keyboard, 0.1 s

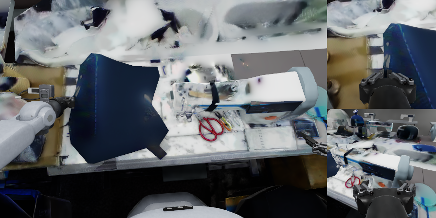R 465 720 227, -36 56 75, 90 -1 44, 90. L -389 955 431, 3 82 58, 100 0 -6, 9. Camera 972, 0 93 37, 100 0 0

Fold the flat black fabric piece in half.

L> x9
